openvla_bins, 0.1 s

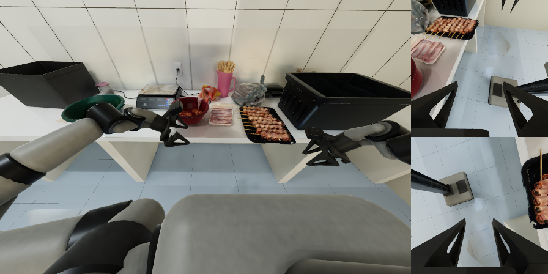R 405 82 452, -37 57 73, 30 -67 68, 53. L -80 -11 470, 77 34 54, 17 71 -68, 89. Base. Camera 539, 1 -70 -71

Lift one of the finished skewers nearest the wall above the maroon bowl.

128 128 128 128 128 128 152 128 128 128 128 128 128 252 132 129 128
